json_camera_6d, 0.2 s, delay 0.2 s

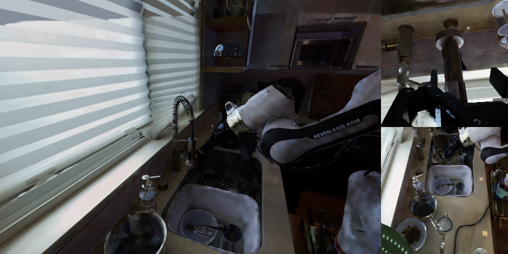R 46 87 655, -61 53 59, -51 31 -80, 72. Camera 836, 0 -93 -37
{"arm": {"position": [0.046, 0.087, 0.655], "rotation": [0.607, 0.790, -0.082, -0.509, 0.308, -0.804], "gripper": 0.072}}

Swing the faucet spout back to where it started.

{"arm": {"position": [0.017, 0.072, 0.678], "rotation": [0.602, 0.794, -0.085, -0.526, 0.314, -0.790], "gripper": 0.072}}
